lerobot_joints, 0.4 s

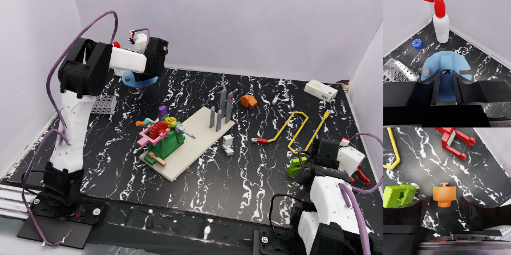R joints -7 35 8 -23 22 24, 172 -380 23, 55 -46 -70, -64 -77 0, 88. L joints -15 126 91 -4 -51 -31, 552 270 100, 68 62 -39, 67 -74 -1, 32. Camera -351 -97 716, 71 13 -69, 18 -98 0
{"right_j1.pos": -7.5, "right_j2.pos": 34.8, "right_j3.pos": 8.5, "right_j4.pos": -23.4, "right_j5.pos": 21.9, "right_j6.pos": 23.9, "right_grip.pos": 99, "left_j1.pos": -15.2, "left_j2.pos": 126.2, "left_j3.pos": 91.2, "left_j4.pos": -4.5, "left_j5.pos": -51.5, "left_j6.pos": -31.1, "left_grip.pos": 36}

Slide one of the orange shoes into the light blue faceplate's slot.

{"right_j1.pos": -9.1, "right_j2.pos": 36.9, "right_j3.pos": 7.8, "right_j4.pos": -20.1, "right_j5.pos": 19.9, "right_j6.pos": 21.9, "right_grip.pos": 99, "left_j1.pos": -15.2, "left_j2.pos": 126.2, "left_j3.pos": 91.2, "left_j4.pos": -4.5, "left_j5.pos": -51.5, "left_j6.pos": -31.1, "left_grip.pos": 0}
